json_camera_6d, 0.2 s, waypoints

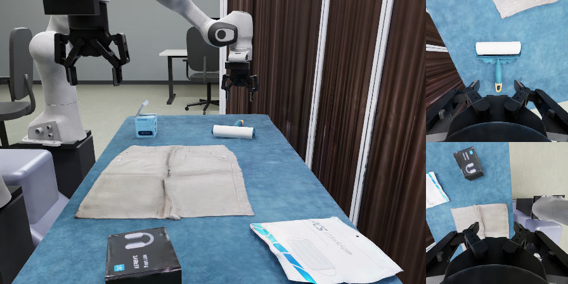R -246 -124 713, 0 95 32, -100 -2 6, 85. L 108 -174 1387, 0 94 35, -97 -8 23, 85. Camera 430, 0 -94 -33
{"right": {"position": [-0.246, -0.124, 0.713], "rotation": [-0.063, 0.322, -0.945, -0.998, -0.022, 0.059], "gripper": 0.085}, "left": {"position": [0.108, -0.174, 1.387], "rotation": [-0.247, 0.335, -0.909, -0.969, -0.083, 0.232], "gripper": 0.085}}

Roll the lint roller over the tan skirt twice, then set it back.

{"right": {"position": [-0.246, -0.124, 0.713], "rotation": [-0.063, 0.322, -0.945, -0.998, -0.022, 0.059], "gripper": 0.085}, "left": {"position": [0.109, -0.169, 1.388], "rotation": [-0.248, 0.322, -0.914, -0.969, -0.086, 0.232], "gripper": 0.085}}
